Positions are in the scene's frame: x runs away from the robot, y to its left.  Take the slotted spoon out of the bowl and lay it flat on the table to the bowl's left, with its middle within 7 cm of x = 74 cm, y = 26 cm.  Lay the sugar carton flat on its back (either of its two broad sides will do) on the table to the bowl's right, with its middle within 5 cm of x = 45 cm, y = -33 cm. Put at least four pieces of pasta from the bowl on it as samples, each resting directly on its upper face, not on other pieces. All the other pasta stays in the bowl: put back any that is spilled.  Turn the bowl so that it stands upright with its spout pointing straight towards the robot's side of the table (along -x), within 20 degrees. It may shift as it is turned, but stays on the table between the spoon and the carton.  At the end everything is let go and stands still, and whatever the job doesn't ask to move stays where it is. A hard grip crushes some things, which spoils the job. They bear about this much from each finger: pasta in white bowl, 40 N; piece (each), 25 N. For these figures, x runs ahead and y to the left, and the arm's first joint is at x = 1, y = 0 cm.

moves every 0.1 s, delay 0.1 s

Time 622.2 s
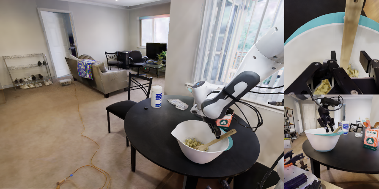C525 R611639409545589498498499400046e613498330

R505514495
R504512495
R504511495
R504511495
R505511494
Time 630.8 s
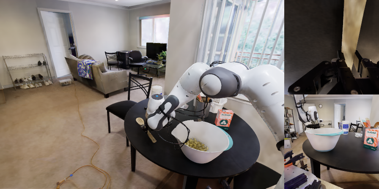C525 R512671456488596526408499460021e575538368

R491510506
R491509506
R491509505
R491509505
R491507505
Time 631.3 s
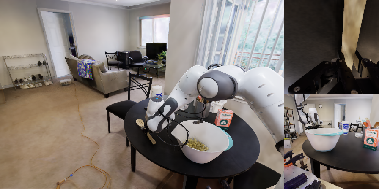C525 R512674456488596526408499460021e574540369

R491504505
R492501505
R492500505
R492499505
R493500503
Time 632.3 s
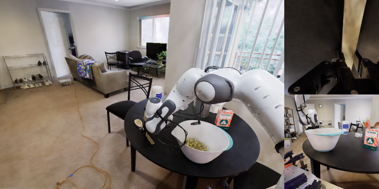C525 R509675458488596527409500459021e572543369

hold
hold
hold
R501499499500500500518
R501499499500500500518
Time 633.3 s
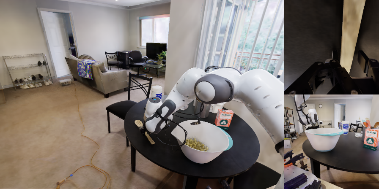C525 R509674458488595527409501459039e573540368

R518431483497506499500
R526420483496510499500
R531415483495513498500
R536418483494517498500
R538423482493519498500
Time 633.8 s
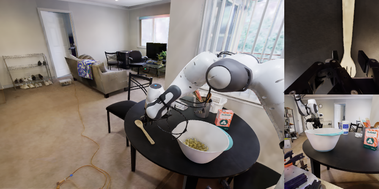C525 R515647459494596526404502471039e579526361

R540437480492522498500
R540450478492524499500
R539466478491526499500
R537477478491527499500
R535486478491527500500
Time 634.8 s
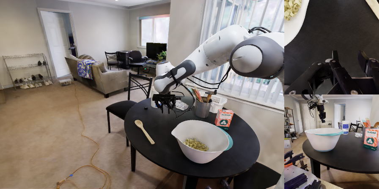C525 R546625453516599506407513535039e588513352

R527501484491527501500
R526501485491527501500
R526502486491527501500
R525503487492526501500
R515503491494519502500
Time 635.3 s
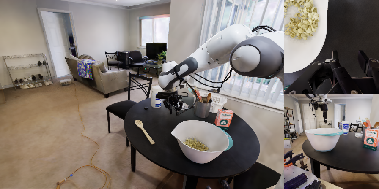C525 R559626448519598491426521563039e590513352

R512503492494517502500
R509504492494516502500
R508504492494515502500
R504504495495511503500
R502505496496510503500
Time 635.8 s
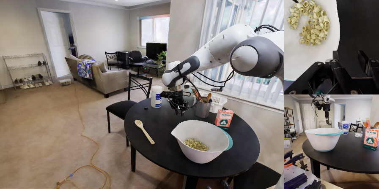C525 R566626446519597483440525576039e591513353

R501505496496509503500
R501505496496509503500
R501505497496508503500
R498504498497506504500
R498504498497506504500
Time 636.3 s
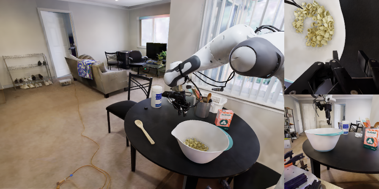C525 R570626445519596479447528580039e592513354

R499504497496507504500
R497504497496506504500
R495504498497504504500
R493504499498502504500
R491504499498501504500
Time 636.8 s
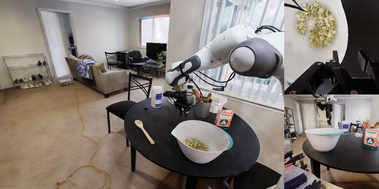C525 R572627445518596477452529583039e592513355

R491503499498501504500
R491503499498501504500
R493503499498501504500
R496502500499500503500
hold
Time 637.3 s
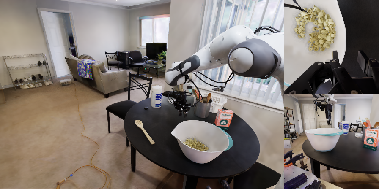C525 R570627445515596476453529583039e592514355

hold
hold
hold
hold
hold
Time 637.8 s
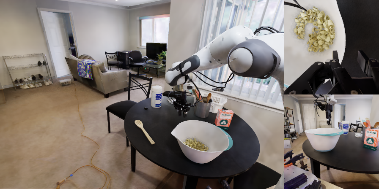C525 R570627445514596475452529583039e592514356

R502510497
R505520496500501500500
R507530494
R507536493
R506532494
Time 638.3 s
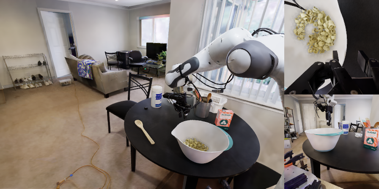C525 R571633444514595474452530583039e592515357

R504527494
R503521494
R503517495
R503515495
R502513496
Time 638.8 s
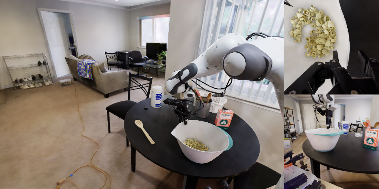C525 R572641442515595474452530583039e590517359

R502513496
R502513496
R502513496
R502511496
R502508497502500501461
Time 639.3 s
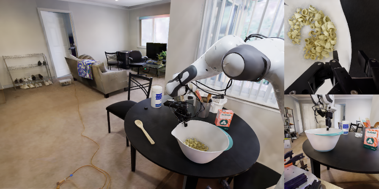C525 R572644441515595474452530583039e590518359

R502506498502500501461
R501504498502500501464
R501503498502500501473
R501503498502500501483
R501503498502500501492
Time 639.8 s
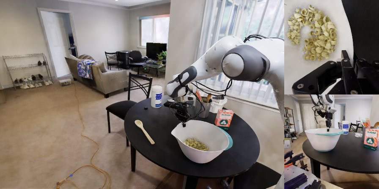C525 R572645441514595473453530583005e590518360

R501503499502500501495
R502503500502500501495
R502503500502500501495
R502503500
R502503500
R502503500
R502503500
R502503500
R502503500
R502503500
R502503500
R502503500
R502503500
R502503500
R502503500
R501491499502498500495
R500479498502497500495
R494476494502490501495
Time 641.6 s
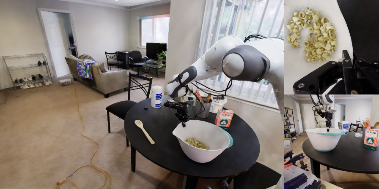C525 R572645440514595473453530583005e590517359

R488475491502482501495
R486477485502476500495
R486481481502473498495
R489484478503472498495
R491486477503471498495
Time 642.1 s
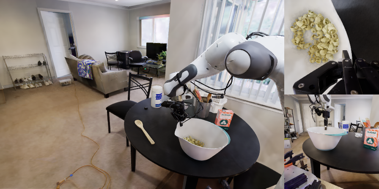C525 R565642437517596477432528568005e590515356

R494487474503471498495
R496486475503470498495
R498486475504470498495
R500486474504470499495
R502486473504469499495
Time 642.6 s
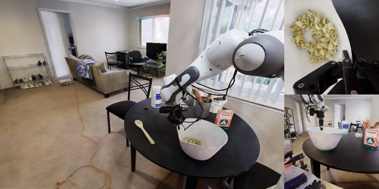C525 R560642428524596484413529541005e590511350

R504486473504469499495
R505486472504469500495
R506486472504469500495
R508486472504469500495
R509486472504469500495
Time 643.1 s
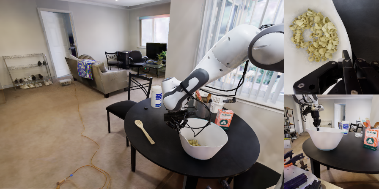C525 R560642418528596494404528508005e594506343

R511486471504469501495
R512486471504469501495
R513486472504469501495
R514486472504468501495
R516486472504468501495
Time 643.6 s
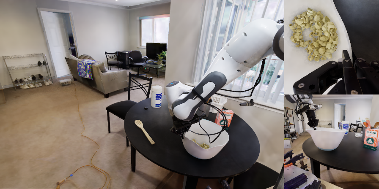C525 R563642409528596503407528475005e601501334

R517486473504468502495
R518486473504468502495
R520486474504469503495
R523486477504469503495
R524487478504470503495
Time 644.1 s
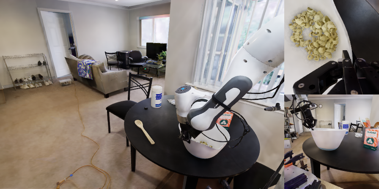C525 R570641400525596513422528444005e609498326

R522490481503472503495
R519492484503476503495
R512492488503482503495
R507496491503486503495
R503499492503489502495
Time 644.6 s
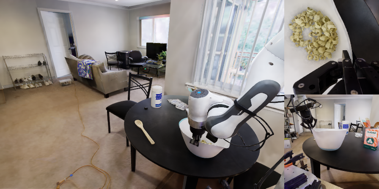C525 R578641395520596519438527427005e616496319

R502502493503490502495
R500501495503491502495
R500503496503493503495
R499504498502495502495
R499506499502496502495
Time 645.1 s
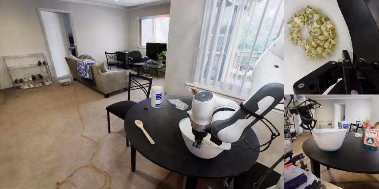C525 R579643393519596521442528423005e617496319

R499507500502497502495
R499507500502497502495
R498506500502497502495
R498506501501497502495
R498506501501498502495
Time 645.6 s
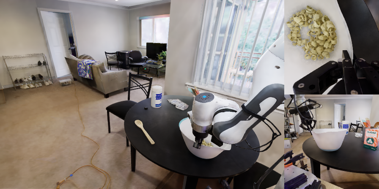C525 R579643393519596521443528423005e617496319

R498506501501498502514
R498506501501498502511
R498506501501498502510
R499504501501498502500
R499503501501497501500
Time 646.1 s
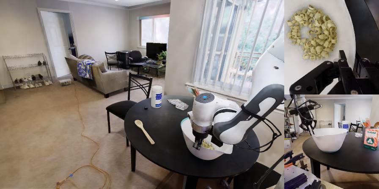C525 R579644393517596522443528423015e617496319

R499502500
R499502499
R499501498
R500500498
R500500498
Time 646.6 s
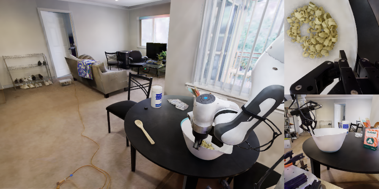C525 R578645394516596523445528421015e616496320

R500500498
R500500497
R499500498
R499499498
hold
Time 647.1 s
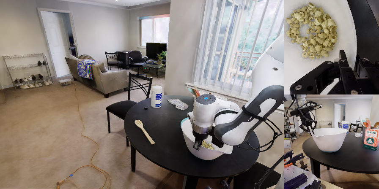C525 R579645393516596522444528422015e616496320

hold
hold
hold
hold
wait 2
R499487497501501500519
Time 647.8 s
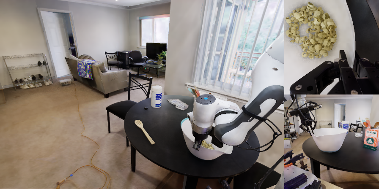C525 R578645393516596523445528422015e618496319

R497476495501501500519
R499459496497500502516
R502447497493499505507
R509451506488497508500
R515459514485496510500
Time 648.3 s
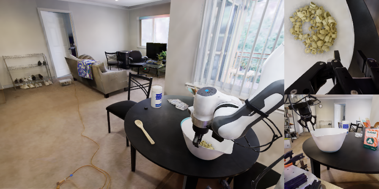C525 R578633394513597519442523422034e625496313

R515473515486496509500
R510484513488496507500
R505491509490497504500
R501494507492497503500
R500495507493497502500
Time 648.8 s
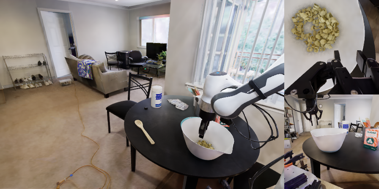C525 R583626398503600507442507419034e634497309

R501495508494497502500
R502495509493497502500
R502496509494497502500
R501497508495498501500
R500498506496498500500
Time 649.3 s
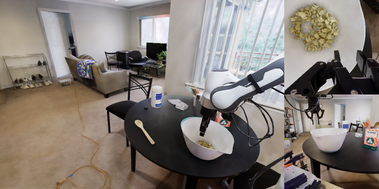C525 R584625399499600503443502418034e635497309

R499500504496498499500
R498500504497498499500
R498500505497498499500
R498500505497498499500
R499500505497499499500
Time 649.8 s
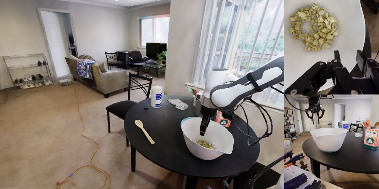C525 R584624400499600502444501417034e635497310

R499501504
R500501502
hold
hold
R500499498
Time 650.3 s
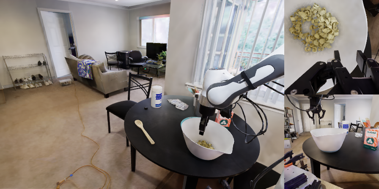C525 R584625401500600499444500417034e632497312

R499498498
R499498499
R500498499
hold
hold
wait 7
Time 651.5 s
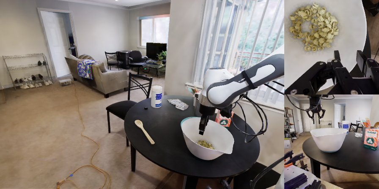C525 R583624401500600500444500417034e633497312

R501501499
R500502499
R500501499
R500501499
R510501508501498500540
R520500518501497500540
R529500528501495500540
R535499537501494500533
R537500542501493499524
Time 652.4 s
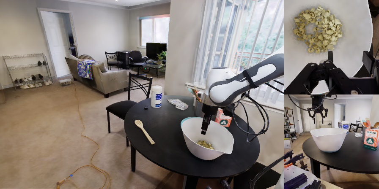C525 R590624404498600500446499416064e633497312

R527501534501494499515
R527503535500494498506
R527503537500494498500
R532503542500494498500
R527503536500495498500
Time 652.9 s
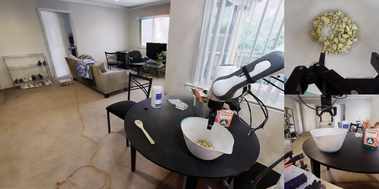C525 R601623415497600500452499412079e631497316

R529503537500495497500
R531503538500494497500
R535502542500493497500
R529502535500495497500
R531502537500495497500
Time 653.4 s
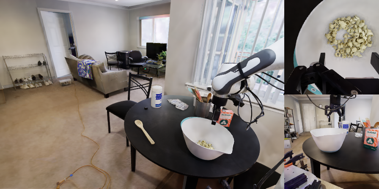C525 R611623425497600501457499410079e627497323

R532502538500494497500
R537501541499493497500
R531502535499494496500
R532502536499494496500
R533502538500494496500
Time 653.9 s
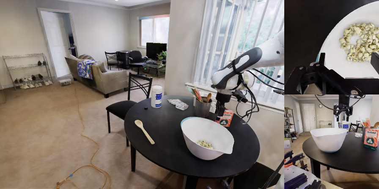C525 R621623435496600501462499407079e620498331

R538502542500494496500
R533502535499495496500
R534502536499494495500
R534502539499494496500
R537502543499493496500
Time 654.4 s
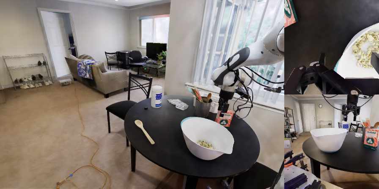C525 R631622444496600501467500406079e614501340

R530502536499494496500
R531503537499494496500
R531504539499494497500
R535503543499493497500
R530503536499494497500
